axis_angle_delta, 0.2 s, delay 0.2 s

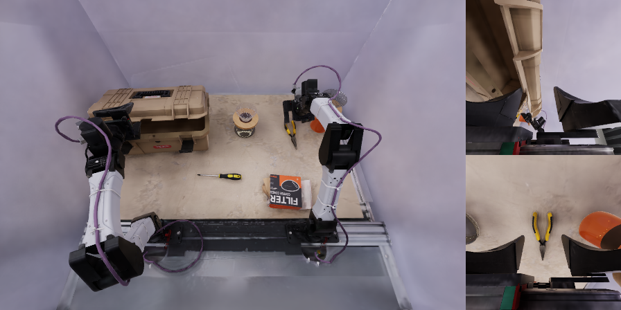R 514 -296 67, 48 5 -87, 11 -99 0, 85. L 357 361 298, 95 16 -28, 27 3 96, 70. Camera -110 11 854, 48 -1 -88, 0 -100 1

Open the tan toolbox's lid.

right position: 1.2 0.5 -4.2; rotation: 0.16 -0.58 -0.80 1.9; gripper: 8.6
left position: 2.7 0.1 0.7; rotation: -0.37 0.93 0.00 3.7; gripper: 7.0
